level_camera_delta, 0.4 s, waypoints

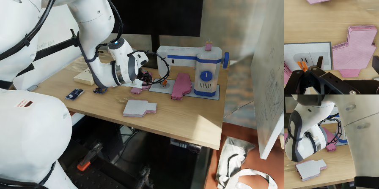R -67 544 829, 18 87 46, -93 -1 38, 88. Camera 610, -7 60 80, 99 11 0

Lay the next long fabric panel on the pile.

R655503424478497508500
